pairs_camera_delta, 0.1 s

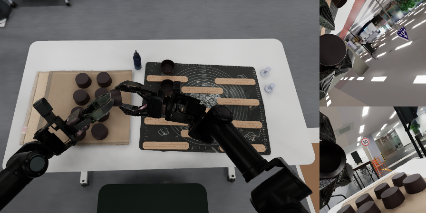R -147 -35 736, -97 -19 15, -5 78 62, 62. L -152 -31 726, 81 -59 5, 28 31 -91, 71. Camera 854, 2 -38 -93

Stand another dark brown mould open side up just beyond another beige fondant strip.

R: position x=+6 y=-2 z=+3 rotation rx=-0.2 ry=+0.4 rz=-0.2 grip=-10 | L: position x=-6 y=+2 z=+0 rotation rx=+0.0 ry=+0.0 rz=+0.0 grip=+9
